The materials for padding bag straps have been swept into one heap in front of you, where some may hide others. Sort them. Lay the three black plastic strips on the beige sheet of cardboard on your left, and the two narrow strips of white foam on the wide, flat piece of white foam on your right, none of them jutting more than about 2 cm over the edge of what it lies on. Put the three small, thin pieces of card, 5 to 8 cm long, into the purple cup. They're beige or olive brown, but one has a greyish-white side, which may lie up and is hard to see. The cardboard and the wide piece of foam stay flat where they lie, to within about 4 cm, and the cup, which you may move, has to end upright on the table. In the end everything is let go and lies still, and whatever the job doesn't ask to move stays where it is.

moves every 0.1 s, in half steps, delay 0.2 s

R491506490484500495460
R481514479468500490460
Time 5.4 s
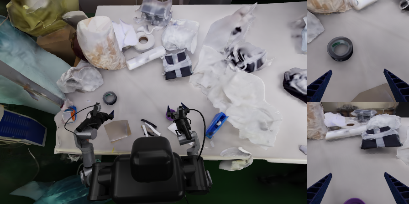C569 R543764346480528594598502520104e573753218 L413768338520561577597496478104e406751227

R471504479466498490460
R471506477466498490464e512504577
R469508474468498490476e512500583
R467512470466496490491
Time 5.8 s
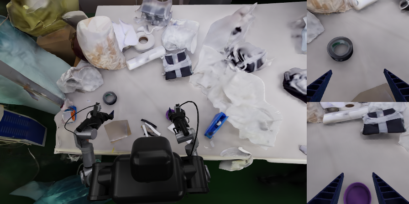C569 R540769341482551584598501520051e572755227 L413768338520561577597496478104e406751227

R464514468466496490500
R460514468466496490500
R462518466464496492500e487484591
R462518468464496492500e546446616
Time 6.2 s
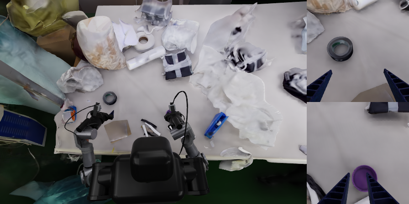C569 R533772334486572568598499522034e572754245 L413768338520561577597496478104e406751227

R469518470465496488500
R475516471465496486500
R477516473467496486500e521408605
R475516473467496488500
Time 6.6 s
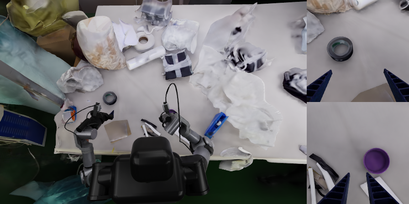C569 R525777325489589544597501524034e578743268 L413768338520561577597496478104e406751227

R475516475465496488500
R473516473464498490500e465452558
R475516475464498490500
R475516475464498490500
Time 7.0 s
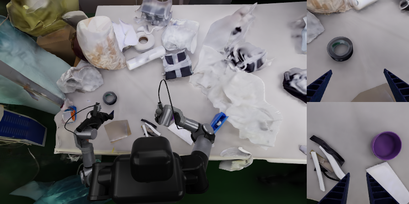C569 R519781317496599515596500527034e575729285 L413768338520561577597496478104e406751227

R466522464480496495500e467482524
R460526460496494498500
R456528452500492498500
R471516471
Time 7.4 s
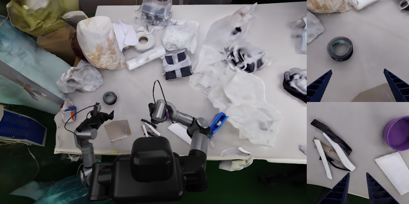C569 R512786310500600500595500530034e568725291 L413768338520561577597496478104e406751227

R472518469e491484512
R462524460500498500500e483482515
R470520464500494500500
R468520464
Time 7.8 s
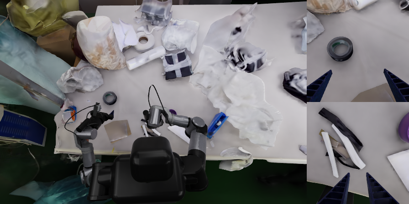C569 R505790303500600500595500532034e564725292 L413768338520561577597496478104e406751227

R460522460e470496509
R473514471e481480515
R481512479
R477516475
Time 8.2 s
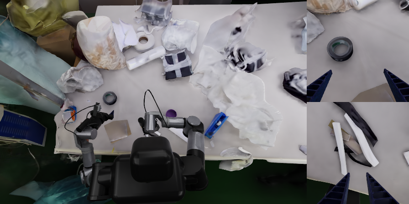C569 R498794295499600499594501533034e559725293 L413768338520561577597496478104e406751227

R473516471e476492507
R487510485e485478513
R490506492
R491508490
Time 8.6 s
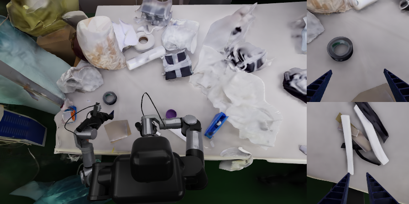C569 R494796291499600500594501533034e556724294 L413768338520561577597496478104e406751227

R487508487
R489506489e486488507
R491506490e488484509
R492506494
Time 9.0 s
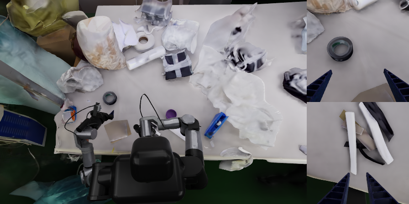C569 R491798288499600499594501533034e554723295 L413768338520561577597496478104e406751227

R490506492
R490504494
R496502498
hold
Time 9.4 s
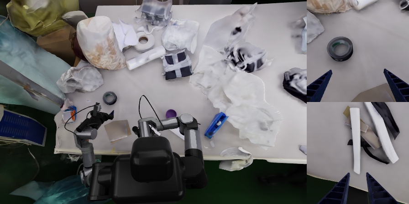C569 R490799287500600500594500533034e552722296 L413768338520561577597496478104e406751227

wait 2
R498524500
R498546500
R502550496
R502542498
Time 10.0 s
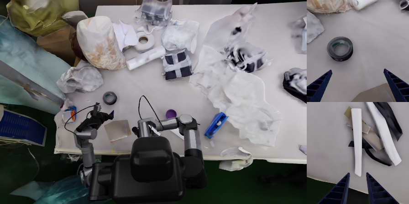C569 R489802287499600500594501533034e551723295 L413768338520561577597496478104e406751227

R502534500
R502518500
R500514498
R498518498
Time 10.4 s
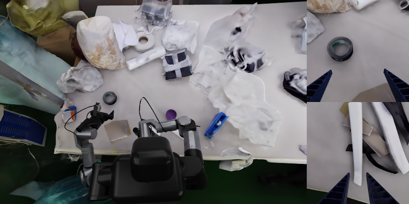C569 R490810287500600500595500533034e551726293 L413768338520561577597496478104e406751227

R500518498
R500516500
R500516500
R500516498
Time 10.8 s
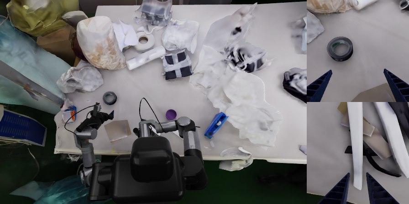C569 R489813287500600500594500533034e550727292 L413768338520561577597496478104e406751227

R500514498
R500508500
hold
hold
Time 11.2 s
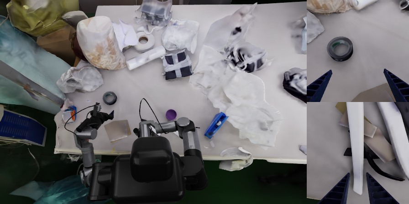C569 R489816287500600500595500533034e550728292 L413768338520561577597496478104e406751227

hold
R500500498500500500465
R500500498500500500465
R500500500500500500480
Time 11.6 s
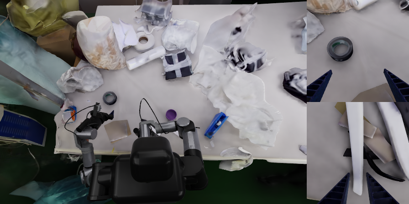C569 R489816287500600500594500533020e550728292 L413768338520561577597496478104e406751227

R500500500500500500482
R500500500500500500482
R500500500500500500482
R500484500
R500470500
R498450502
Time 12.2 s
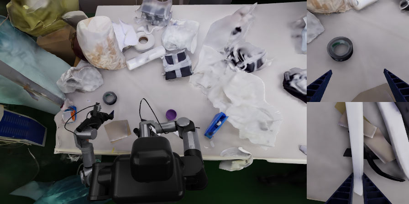C569 R489816286500600500594500533019e550728292 L413768338520561577597496478104e406751227

R500436502
R498428504
R498428504
R496458504
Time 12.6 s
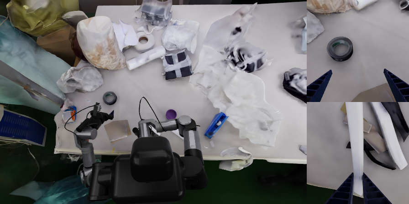C569 R490805286500600500595500533019e551724294 L413768338520561577597496478104e406751227

R498488502
hold
hold
hold
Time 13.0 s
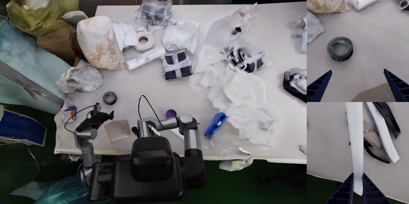C569 R489798286500600500594500533019e552721296 L413768338520561577597496478104e406751228

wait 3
R530500505500494498490 L518510497488492493460
R560500509500490498490 L536518492479484485460
R544502504498494498490 L536508498487492489460
R542502500498494500490 L532510498488492493466
R560502505498490500490 L538516494484486491478
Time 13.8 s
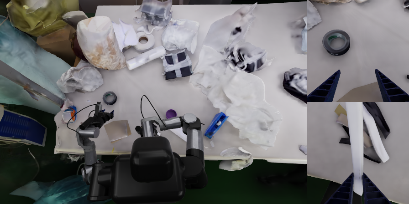C569 R497798288501600500593499537019e559720296 L418771337519567572598487486058e408752232

R570502507498490500490 L548516492485488489492
R566500507498492500490 L546516492485488489500
R568502507500492500490 L548518492485488489500
R568502507500492500490 L550518494484488491500
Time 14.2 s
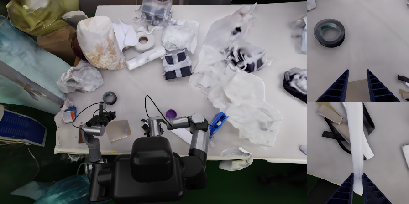C569 R509798289501600499591499542019e569718295 L424774335516574566598480497037e411753236

R540502502498494498490 L530510497490492496500
R540500504498494500490 L530510497492492496500e491494512
R560502507500490500490 L534518494486486493500e491494516
R572502508500492498490 L540520492484486493500
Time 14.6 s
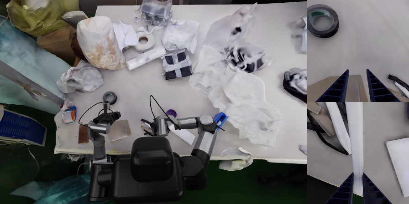C569 R522799291502600498588499548019e581714291 L433778334515579559596474510037e416754241

R540500504 L526510495490492496500
R540500504498494500490 L526510495490492496500e493494518
R558502507498488500490 L530516493486484493500e493490526
R572502510498490498490 L536518494484486493500
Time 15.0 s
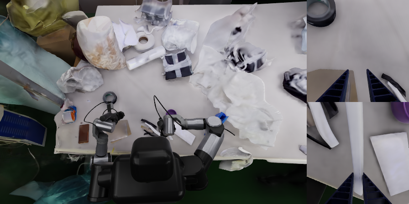C569 R532799292503600498586498552019e589710288 L439781333514583554594472520037e416754244

R542502502498494500490 L524510497490492498500
R540502504498492500490 L524510497490490498500
R558502507498486500490 L530516493484484495500e495488530
R570502507498488498490 L536516492484484493500e490484534
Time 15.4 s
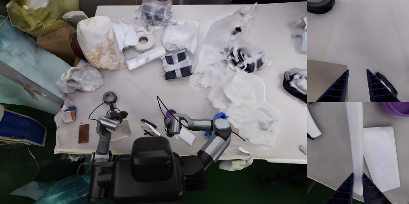C569 R543799294504600497582499558019e597706283 L444784332512587547591471531037e417753249

R568504507498488498490 L530516493482482497500
R568504509498486498490 L538520492478476495500
R548504506498490498490e521492475 L532512496486484495500e505488530
R544510506498490500490e517500477 L530512493486484497500e496484532
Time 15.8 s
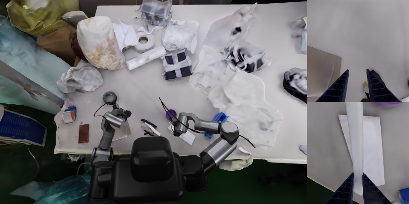C569 R557800295505600496575499567018e604701277 L451787330509592537583473548037e419751255

R552516509498484500490 L528518493480476499500
R552532509498482498490 L540518492476472497500
R540546506496478498490 L538518494476472499500e497466554
R524556501496488498490 L528516495480474503500
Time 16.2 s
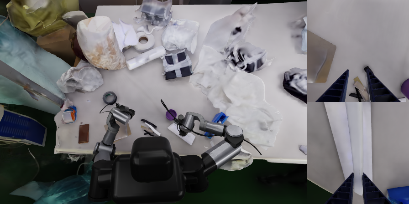C569 R569803297506600495565500576018e607700273 L460791328507597523570478568037e422748264

R510560502 L528516495480472503500
R502536500 L530516493478470503500
R502512500 L530514493478470503500
L528514493484470503500
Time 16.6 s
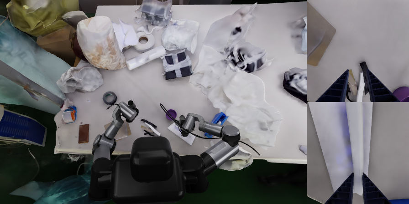C569 R572814297507600494561500579018e606704273 L466794327502600509553491584037e425742273

L528514493488468503500
L534516492494474502500e515490515
L534516494498484500500e507490510
L522512497500490502500
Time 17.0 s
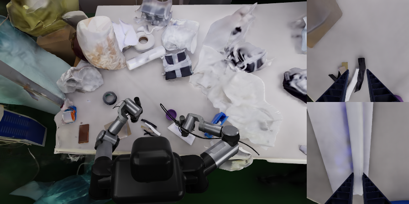C569 R572814297507600494561500579018e606705273 L472797325500600500535500594037e430739277

L518510497
L522510497e497488512
L518508497e489482515
L508506500
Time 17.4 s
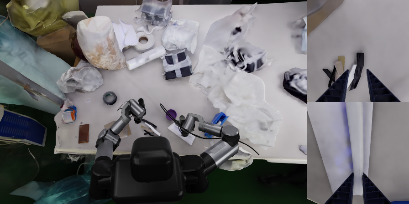C569 R572814297507600494561500579018e606705273 L478800324501600499528501596037e431738279

L510506498
L512506499
L512506499e489480515
L512506499e485474519
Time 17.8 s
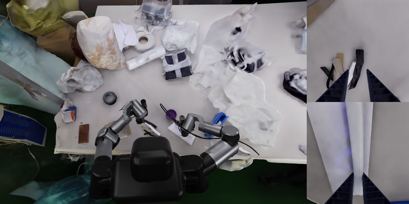C569 R572814297507600494561500579018e606705273 L480801324500600499529501596037e431736281

L500502504
hold
hold
hold
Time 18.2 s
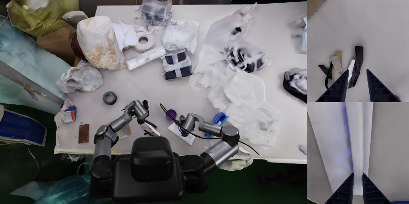C569 R572814297507600494561500579018e606705273 L482801323500600500529500596037e430733283

hold
R500498500500500500514 L494518504
R500496500500500500512 L488536507500496500500
R500466500500500500509 L488542503
R500438500 L494536502500496500500
R498436504 L498528500e496498502
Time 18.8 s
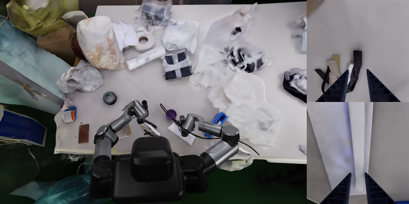C569 R572813297507600494561500579029e606704273 L480806325500600500527500596037e430734282

R496462502 L498518498e494494504
R498468500 L496514502
R500466498 L500514500
R500468502 L502514498
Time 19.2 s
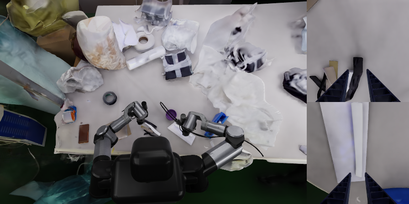C569 R572803297507600494561500579029e608698272 L480811325500600500526500597037e429734282

R498474502 L502514496
R498478502 L502512496
R498482500 L502510498
R500484500 L502508498
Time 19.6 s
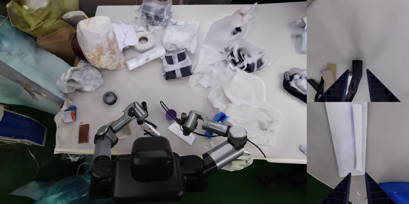C569 R572796297507600494561500579029e609694271 L479813325500600500525500597037e430735282

R500484500 L502506498
R500486500 L502506496
R500486500 L502508496
R500488500 L502508496
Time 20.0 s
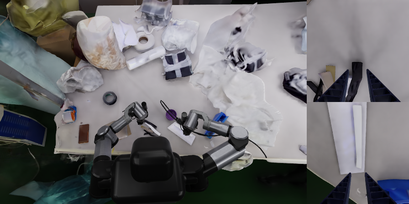C569 R572794297507600494561500579029e610693271 L479814325500600500525500597037e430735282

R500494500 L502504498
L502502498e498494504
L504502498
hold
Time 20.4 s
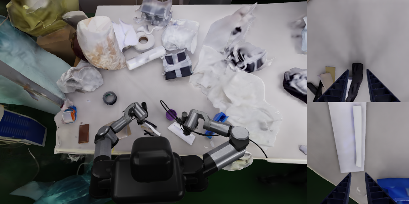C569 R572793297507600494561500579029e610692270 L480815325500600500526500597037e430735282

hold
hold
hold
L500500498500500500463
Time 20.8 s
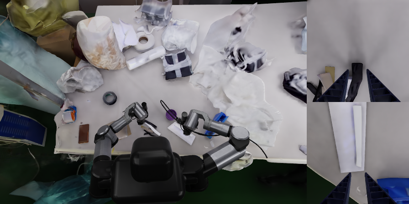C569 R572792297507600494561500579029e610692270 L480815325500600500526500597037e430734282

L500500498500500500463
L500500500500500500479
L500500500500498500482
L500500500500498500482
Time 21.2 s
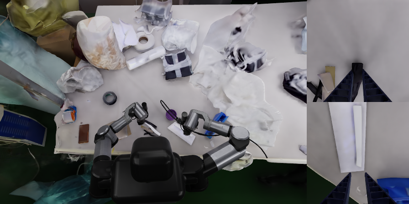C569 R572792297507600494561500579029e610692270 L480815325500600500526500597019e430734282

L500500500500500500482
L500486500
L500470500
L500448504
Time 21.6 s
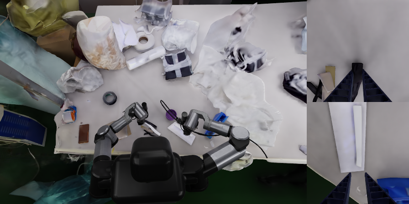C569 R572792297507600494561500579029e610692270 L480815325500600500525500597019e430734282

L502434504
L502428506
L502426504
L502456504
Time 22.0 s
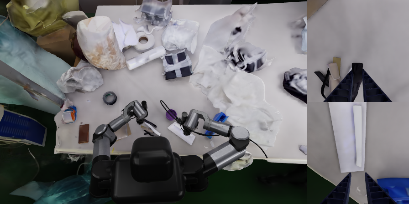C569 R572792297507600494561500579029e610692270 L479805324500600499525501597019e428731284

L504486504e496486508
Le496490506
L498498504
hold
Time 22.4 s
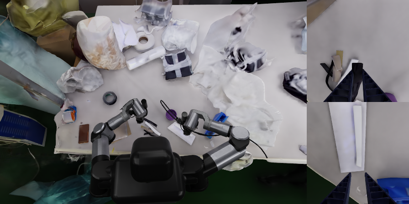C569 R572792297507600494561500579029e610692270 L480798325500600500525500597019e426728286

hold
R500500500500500500505 L470500499500502500490
R500500500500500500505 L440502493
L456504492
R478502501 L462502490500502498490
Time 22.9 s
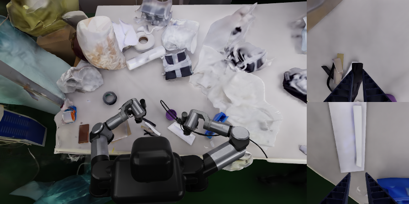C569 R572792297507600494561500579033e609692271 L473798325499600500526500597019e422727285

R456506502502500502500 L444502489500504498490e443482485
R450508504 L432504489498502500490e437478483
R448508501 L437504487500504500490
R438508503 L435506487500504498490
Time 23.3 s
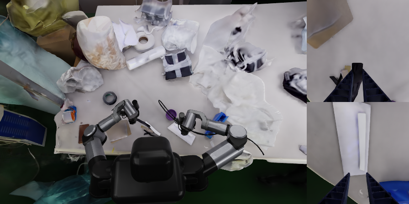C569 R566793297507600495561500579034e607695273 L464798323500600500527500596019e412726282

R436510503 L431504487498504498490
R436510503502500502500 L433504487
R434510503 L433504487500504500490
R432510503 L433504487
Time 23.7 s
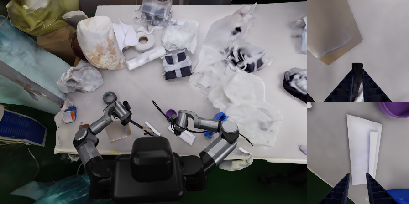C569 R553795297506600495561500579034e601701280 L450799321501600499530500595019e401723276

R434510505502500502500 L432504489498504498490
R434512505e453540524 L431504487
R442510503e455538520 L436504489500502500490
R438510501502502502500 L438506489500504498490
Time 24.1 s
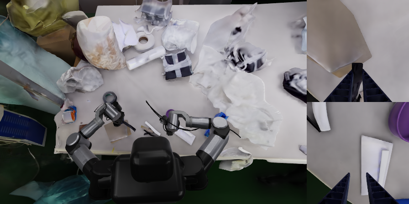C569 R539796298505600496561500579034e592707287 L436799318502600499533500594019e393720270

R436510505 L436508489500506498490
R460506502 L454506492
R464506504502500502500 L462512492498502500490
R452510504 L456520492498504498490
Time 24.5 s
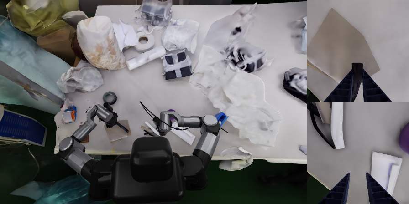C569 R526798298503600497561500579034e581714292 L422800316502600499536500593019e386717263

R466506500 L464516492
R472506503502502500500 L478522495500502498490
R466508502 L482530497500506498490
R464506502502500502500 L480534493
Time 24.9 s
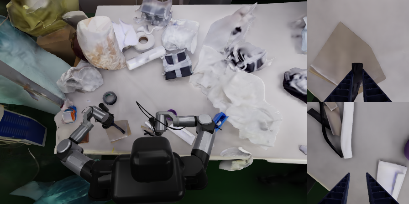C569 R518799299502600498562500579034e575716293 L416804316503600499540499592019e385717261

R482504503 L492520496
R486504501 L498518494
R482504501 L500522498
R482504501502502502500 L502524496
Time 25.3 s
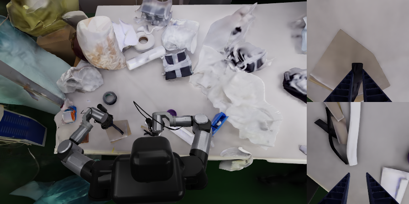C569 R513800299501600499562500579034e571717294 L413808315503600499540500592019e385718260

R486504503 L500518496
R488504499 L500516496
R488504499 L500516496
R488504501 L502516496
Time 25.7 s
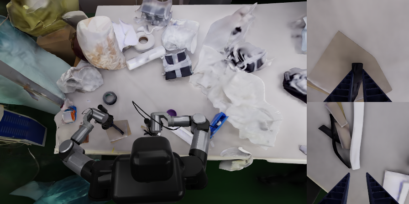C569 R510800299500600499562500578034e569718295 L413812315503600499540500592019e386720260

R488504503 L502514496
R492502502 L502510496
L502506498e504512496
L502504498
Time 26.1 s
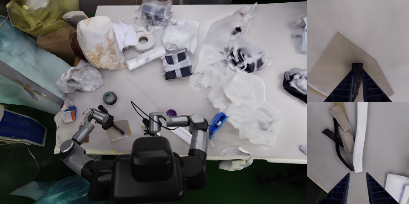C569 R507801299500600499562501578034e567718295 L413814315503600499540500592019e386721260

L502502498
hold
hold
hold
